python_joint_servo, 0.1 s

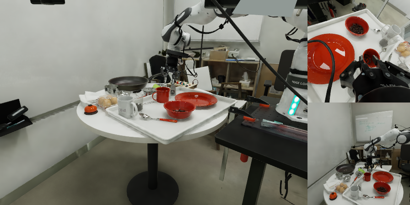R joints -12 63 -6 -62 33 94 15, 649 -53 121, -30 57 -77, 70 68 23, 42. Camera -42 846 408, 63 -69 -35, -74 -67 0
arm.servo_j([-0.202, 1.105, -0.111, -1.073, 0.578, 1.636, 0.258])
arm.gripper.move(0.042)

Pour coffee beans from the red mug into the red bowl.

arm.servo_j([-0.198, 1.107, -0.110, -1.078, 0.577, 1.643, 0.258])
